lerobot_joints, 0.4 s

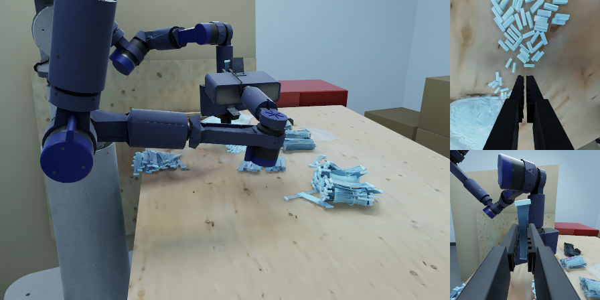R joints -102 100 94 -95 90 92 -98, 363 -32 227, 9 98 16, 100 -9 0, 8. L joints 48 93 -21 -77 -38 95 9, 410 93 34, 1 -1 -100, -97 -22 -1, 3. Camera -4 -915 365, 36 87 -33, 93 -38 0
{"right_j1.pos": -102.5, "right_j2.pos": 99.9, "right_j3.pos": 94.4, "right_j4.pos": -94.6, "right_j5.pos": 90.1, "right_j6.pos": 91.6, "right_j7.pos": -98.4, "right_grip.pos": 10, "left_j1.pos": 47.6, "left_j2.pos": 93.3, "left_j3.pos": -21.1, "left_j4.pos": -76.6, "left_j5.pos": -37.8, "left_j6.pos": 95.1, "left_j7.pos": 9.5, "left_grip.pos": 3}

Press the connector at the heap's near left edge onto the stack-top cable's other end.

{"right_j1.pos": -102.5, "right_j2.pos": 98.8, "right_j3.pos": 93.9, "right_j4.pos": -98.8, "right_j5.pos": 86.5, "right_j6.pos": 90.6, "right_j7.pos": -93.9, "right_grip.pos": 4, "left_j1.pos": 47.8, "left_j2.pos": 93.3, "left_j3.pos": -21.2, "left_j4.pos": -76.3, "left_j5.pos": -38.0, "left_j6.pos": 95.0, "left_j7.pos": 9.6, "left_grip.pos": 3}
